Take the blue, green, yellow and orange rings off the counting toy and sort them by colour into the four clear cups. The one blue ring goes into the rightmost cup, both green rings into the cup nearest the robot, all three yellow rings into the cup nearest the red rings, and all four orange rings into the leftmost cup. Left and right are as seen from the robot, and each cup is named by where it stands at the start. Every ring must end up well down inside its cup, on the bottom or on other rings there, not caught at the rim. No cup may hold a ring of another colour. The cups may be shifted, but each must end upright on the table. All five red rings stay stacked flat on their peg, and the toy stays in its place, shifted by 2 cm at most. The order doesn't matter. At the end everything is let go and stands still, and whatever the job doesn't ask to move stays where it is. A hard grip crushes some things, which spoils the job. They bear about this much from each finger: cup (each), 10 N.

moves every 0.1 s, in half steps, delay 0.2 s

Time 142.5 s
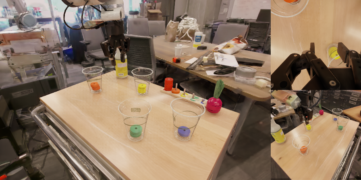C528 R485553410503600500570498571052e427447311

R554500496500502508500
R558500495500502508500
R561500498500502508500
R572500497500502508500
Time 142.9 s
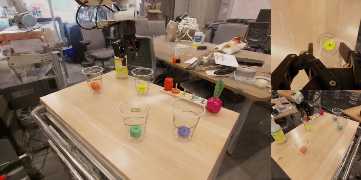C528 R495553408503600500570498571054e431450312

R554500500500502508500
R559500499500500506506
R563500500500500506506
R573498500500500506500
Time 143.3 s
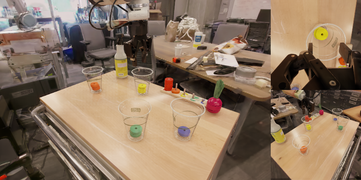C528 R506554406503600500570498571056e435453313

R554498500500500508500
R560500502500502508500
R564500503500500508500
R577500503500500506500
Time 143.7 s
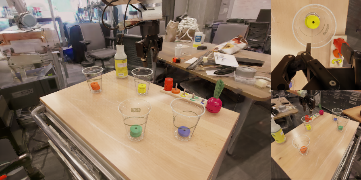C528 R517553405503600500570498571060e440458315

R557500505500500506500
R561504504502500507507
R565506505502500507507
R576504505502500507505
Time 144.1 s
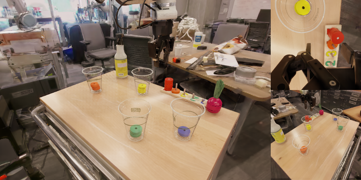C528 R529554403502600499570499571062e446464317

R556504507500500506500
R547528510
R538552514
R535568515
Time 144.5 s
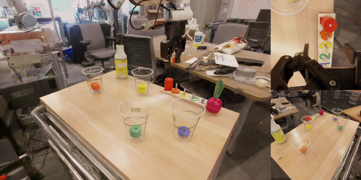C528 R540556401502600499571499571068e453473319

R523584513
R510588514
R500584515
R496566520
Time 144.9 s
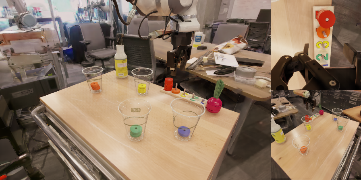C528 R544568400500600497571502571068e456482320

R496552520506500502500
R496540520506500502500
R494532519506500502500
R494526519506500502500
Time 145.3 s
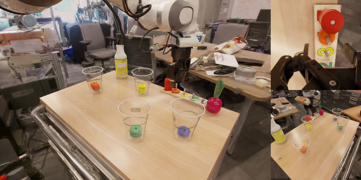C528 R545577400500600497571502571068e458486321

R494522519506500500500
R494520519506500500500
R493518517506500502500
R491520516
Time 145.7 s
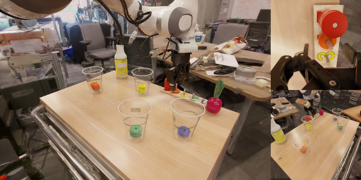C528 R545581401501600498571501571068e458488322

R491520516
R493514517
R493508517
R493502517
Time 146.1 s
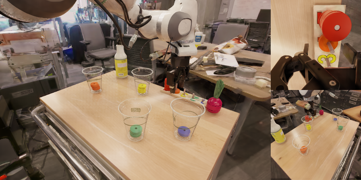C528 R545584401500600497571502571068e458489322

R493498517506500502500
R493498517506500502500
R493498517
R494498513
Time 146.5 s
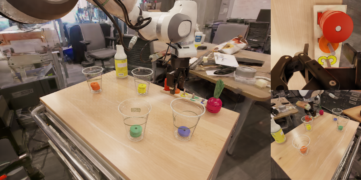C528 R545584401500600499571501571068e458490322

R495498509
R498500506
R499500502
hold
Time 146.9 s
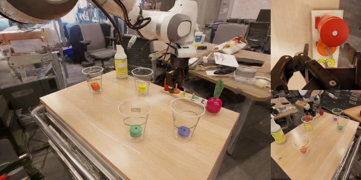C528 R544584403499600500571500571068e458490323

hold
hold
hold
hold
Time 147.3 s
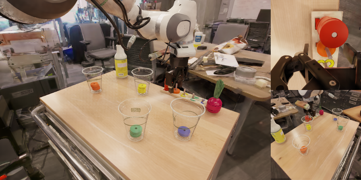C528 R544584403499600500571500571068e458490323

hold
hold
R500500500500500500461
R500500500500500500461
R500500500500500500464
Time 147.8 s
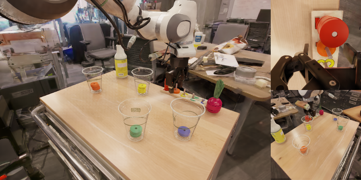C528 R544584403500600500571500571060e458490323

R500500500500500500473
R500500500500500500482
R500500500500500500491
R498500499500500500492
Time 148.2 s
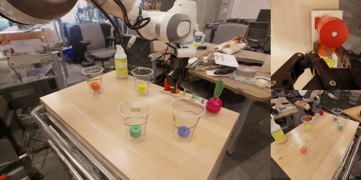C528 R544584403500600500571500571036e458490323

R498500499500500500492
R498500499500500500492
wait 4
R498492499
R499484498
R499478498
R499470498
R499464498
R497460495
R496458493
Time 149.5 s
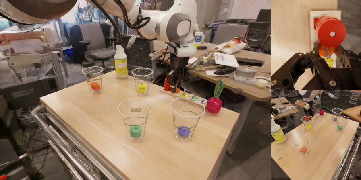C528 R544583404500600501570499571036e458490323

R494458492
R493458489
R490458486
R490458486494500505490
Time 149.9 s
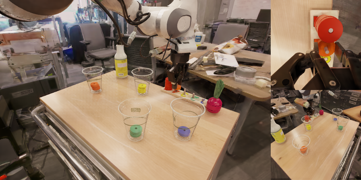C528 R545579405501600502570498571036e458488322

R488456486494500505490
R488440484494500505490
R489422482494500505490
R469392484494500505490
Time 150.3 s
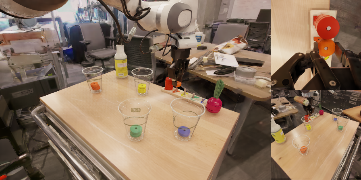C528 R545575405501600502570498571036e457486322

R450370485495500503490
R423386487495500503490
R398414483493502504490
R383444479492504506490
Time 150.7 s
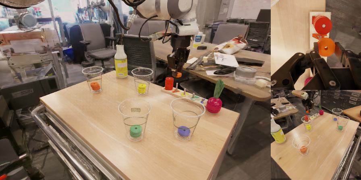C528 R543560407502600504569496572036e454480321

R406470471490506505490
R409484470491506501490
R410492472494506500490
R401496474494506498490
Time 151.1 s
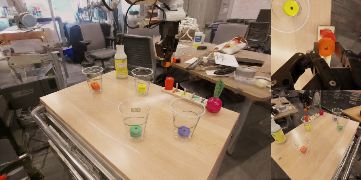C528 R529554409499600502569499573036e448469320

R418494475494506498490
R411490475494506498490
R409488476495504496490
R400488478495504496490
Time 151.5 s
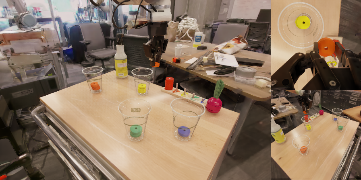C528 R516554410498600502569500572036e441462318

R420488475495504496490
R415488478495504496490
R412488479495504496490
R401490480497504495490
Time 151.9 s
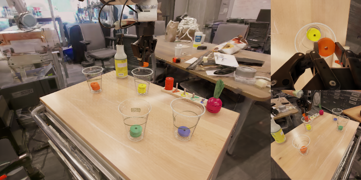C528 R505554411498600501569501572036e436456317

R420490482497504495490
R414488482497504495490
R411488483497504497490
R402488485497504495490
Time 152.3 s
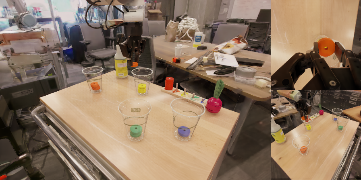C528 R495554412498600501570501572036e431453315

R421488484497502495490
R417488483497502495490
R415488484497502495490
R406490486497504495490
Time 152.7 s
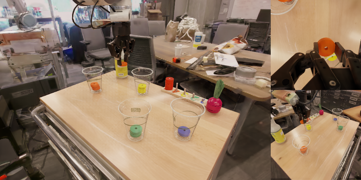C528 R483554413498600501570501572036e427449313

R423490485497504495490
R421488486497504495490
R421488486497504495490
R421488486497502495490
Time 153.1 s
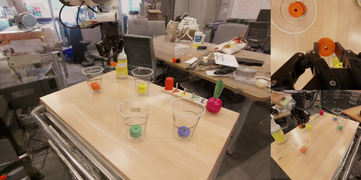C528 R471554414497600501570501572036e423447312

R427488486498502493490
R438494485500502494490
R448496484500504494490
R459500483500504494490
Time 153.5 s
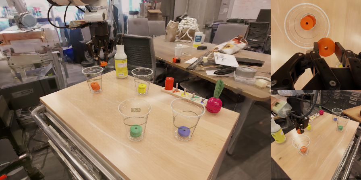C528 R459554415497600500570502572036e420445311

R468498482498504493490
R472498483498502493490
R476496484
R477494487
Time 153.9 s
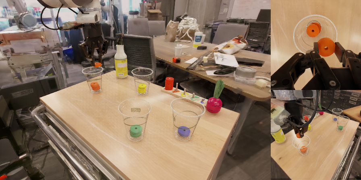C528 R454556415498600500570502571036e418444310

R477494487
R477494485
R482492484
R488490484
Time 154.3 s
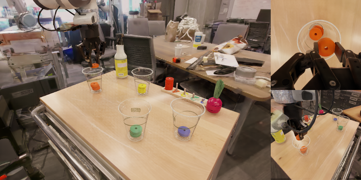C528 R452557416498600500570502571036e418444311

R493488483
R495488484
R495488484
R495488484
R494490486
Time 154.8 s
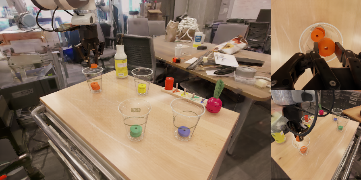C528 R451557415498600500570501571036e417444310

R497492489
R500496494
R503500497
R504502501
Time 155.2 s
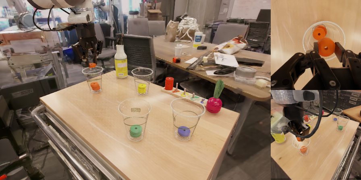C528 R450555414500600500571500571036e416443308

R503504503
R503504503
R501502504
R501502504
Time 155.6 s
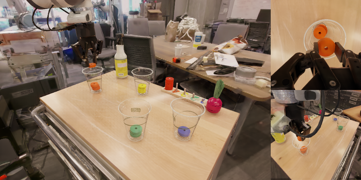C528 R450555413500600500571500571036e417443308

R501502504
R501502504
R501502504
R501502504
R503526505
R503550505
R503570505
R501580502
R500568500
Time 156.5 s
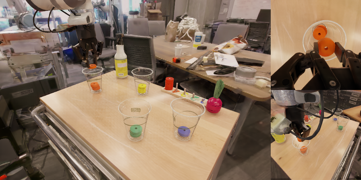C528 R451561414500600500571500571036e417444310

R500552500
R500528500
R500512500
hold
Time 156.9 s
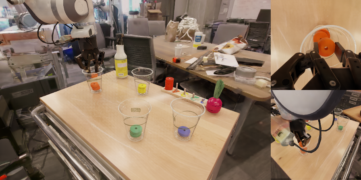C528 R451569414500600500571500571036e418446313

hold
R501498498499500502514
R501500498499500502507
R501500498499500502507
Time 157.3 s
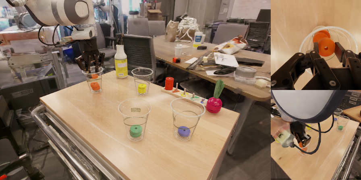C528 R451569414500600500571500571040e418447314

hold
hold
hold
hold
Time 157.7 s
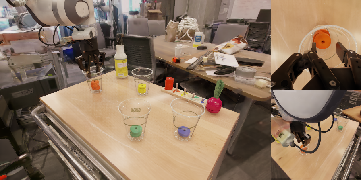C528 R451569414500600500571500571042e418447313

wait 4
R496482499
R498466499
R499436498
R499406498
R519378481500500500529
R535360462500500500529
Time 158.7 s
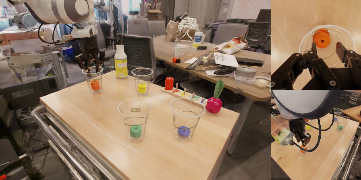C528 R451565414500600500571500571042e418445311

R544370453500500500540
R544388451500500500533
R528428463499500502525
R513464477498500501517
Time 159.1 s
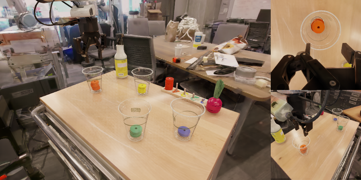C528 R457544409500600501571499571075e417440303

R502490486498500501508
R499502491
R498502493
R500502494
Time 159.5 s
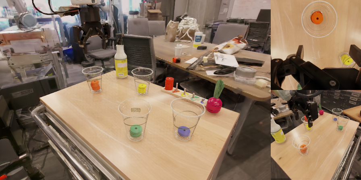C528 R458541408500600501571500571087e417438300

R499500496
hold
hold
hold
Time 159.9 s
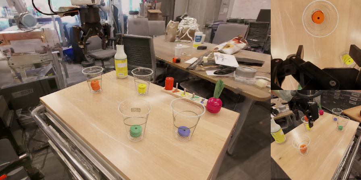C528 R458542407499600500571500571087e417438300

hold
hold
hold
hold
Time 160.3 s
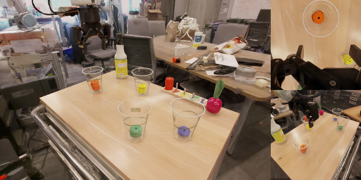C528 R458542407500600500571500571087e416438300

hold
hold
hold
hold
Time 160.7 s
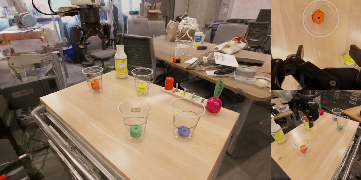C528 R458542407500600500571500571087e416438300

hold
hold
hold
hold
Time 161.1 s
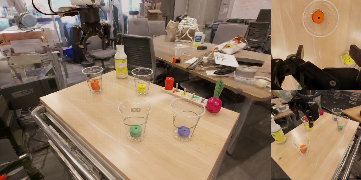C528 R458542407500600500571500571087e416438300

done
